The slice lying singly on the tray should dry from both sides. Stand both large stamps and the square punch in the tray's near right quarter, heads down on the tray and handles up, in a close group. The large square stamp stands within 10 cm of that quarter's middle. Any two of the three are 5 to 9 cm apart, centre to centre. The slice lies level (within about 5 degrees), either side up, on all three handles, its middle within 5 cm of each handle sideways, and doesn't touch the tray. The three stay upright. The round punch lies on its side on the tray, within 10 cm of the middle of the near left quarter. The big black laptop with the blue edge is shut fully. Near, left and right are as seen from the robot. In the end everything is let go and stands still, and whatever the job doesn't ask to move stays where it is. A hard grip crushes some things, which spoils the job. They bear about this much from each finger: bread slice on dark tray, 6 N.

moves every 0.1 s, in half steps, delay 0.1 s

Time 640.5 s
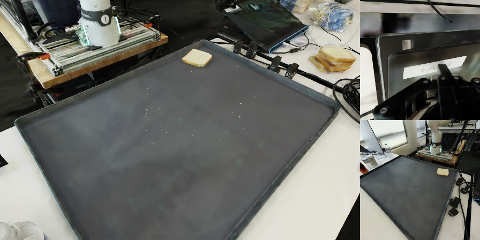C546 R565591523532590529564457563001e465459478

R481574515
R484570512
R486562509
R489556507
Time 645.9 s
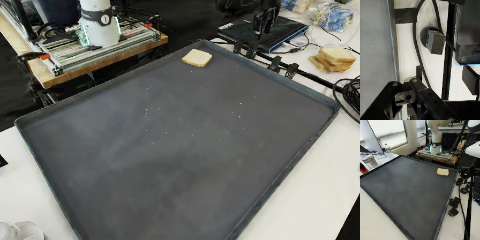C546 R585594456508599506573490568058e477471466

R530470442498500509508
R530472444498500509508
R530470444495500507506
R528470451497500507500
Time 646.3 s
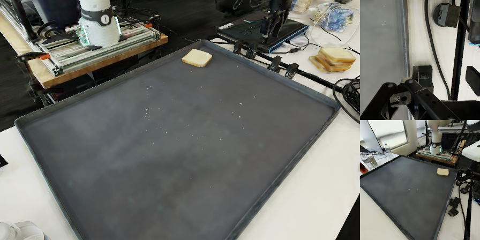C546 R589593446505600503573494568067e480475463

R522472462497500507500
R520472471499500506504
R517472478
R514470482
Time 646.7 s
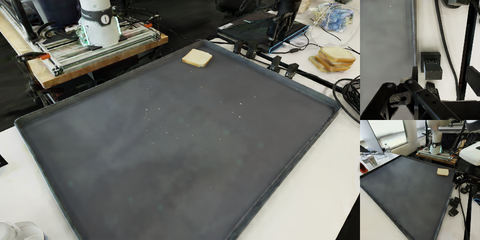C546 R592593440502600500573498568071e483478462

R513470485501500504500
R509470486
R509470488
R509470488501500504500
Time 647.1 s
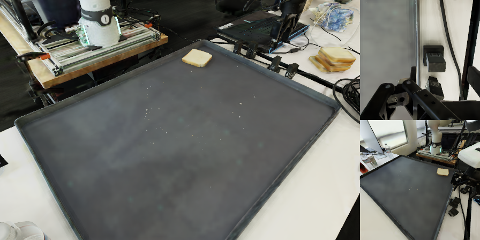C546 R593593437502600500573499568071e484480461

R506470492
R506470499
R505470503
R501470506
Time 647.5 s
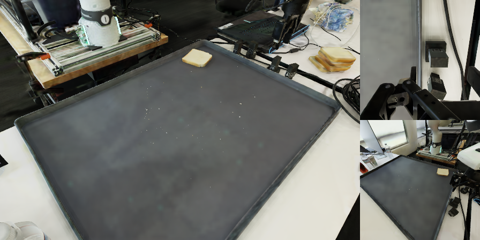C546 R594593435501600499573500568071e485481461

R501470506
R499470506
R499474506
R497480507
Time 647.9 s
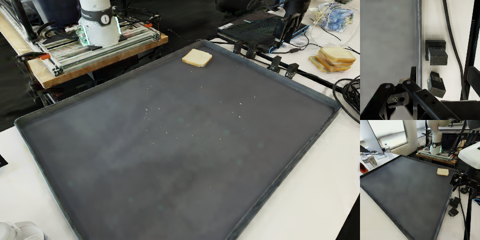C546 R595591435500600499574501568071e485481461

R495486507
R495492505
R495496503
R494498501
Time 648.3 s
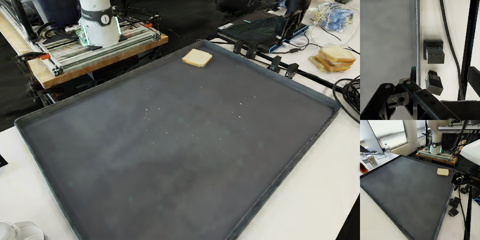C546 R595589435500600500574500568071e485481460

R494500501
R494502501
R494502501
R494502501
R496500501
hold
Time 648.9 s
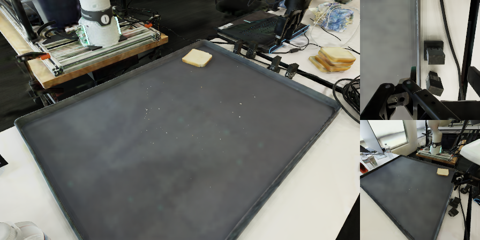C546 R594589436500600500573500568071e484481460

hold
hold
hold
hold
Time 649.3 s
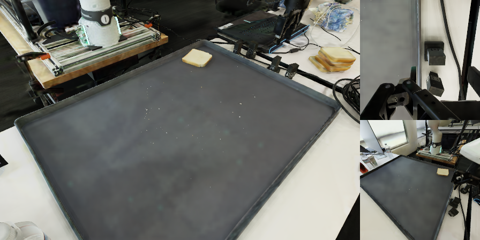C546 R593589436499600500573500568071e485481460

hold
R508522498
R514542497
R519560494
R525574492
R525562492
R525556492
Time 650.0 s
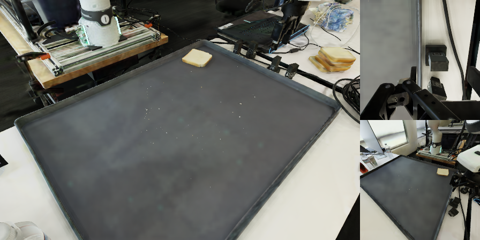C546 R593596436499600501574501568071e486483460

R525550492
R525538492
R525536492
R524536490
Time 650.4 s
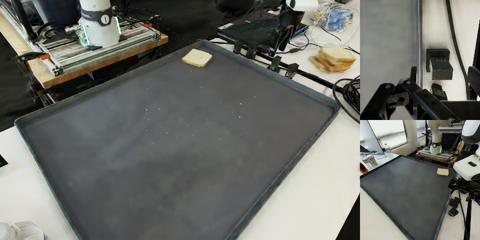C546 R593602436499600501573500568071e487486459

R524534490
R524534490
R523532491
R521532493
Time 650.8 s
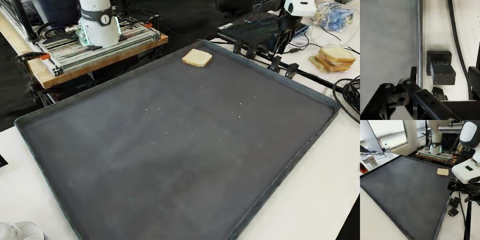C546 R593605436499600501574500568071e488487459

R519532494
R519528492
R519522492
R519516492
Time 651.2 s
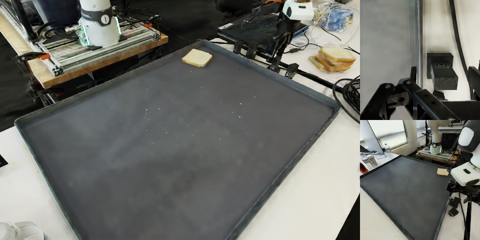C546 R593607436499600501574500568071e489488459

R521514491
R521512491
R519512492
R515510493
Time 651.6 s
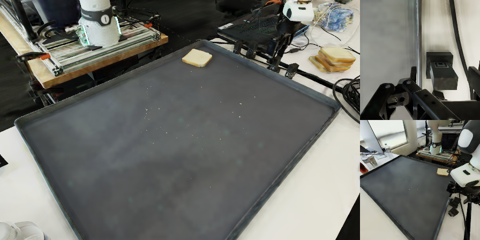C546 R594608436500600501573500568071e489489459

R509506496
R505502497
hold
hold
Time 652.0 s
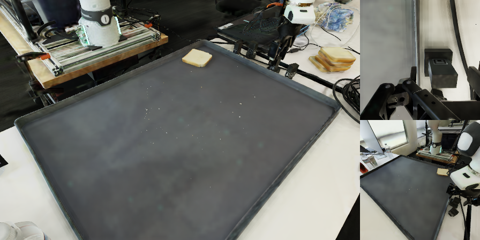C546 R596609435500600500573500568071e490491459

R496496501
R497498503
R497498503
R497498503
R497498503
R496498501
R496498501
R496498501
R496498501
R496498501500502500460
R496498501500502500460
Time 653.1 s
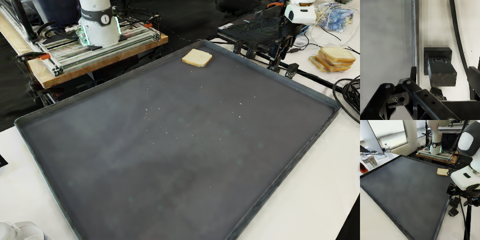C546 R596609435500600500573500568068e490491459

R496498501500502500460
R497498503500502500460
R497498503500502500460
R497498503500502500460
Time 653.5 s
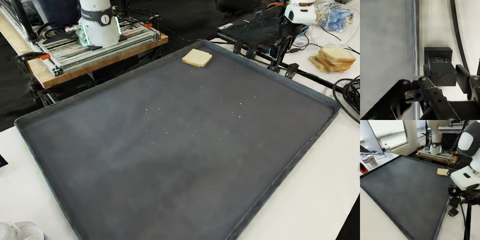C546 R596609435500600500573500568031e490491459

R496498501500502500469
R496498501500500500470
R496498501500500500470
R496498501500500500470
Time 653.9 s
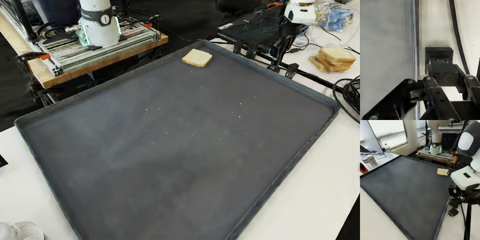C546 R596609435500600500574500568031e490491459

hold
hold
hold
hold
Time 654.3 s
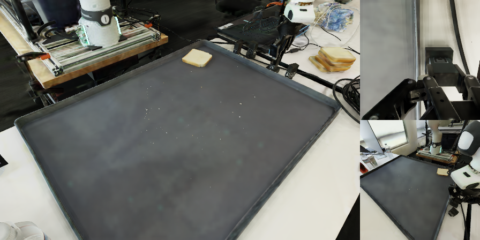C546 R595609435500600500574500568031e490490459

R502474500
R502446500
R500410500
R496384501
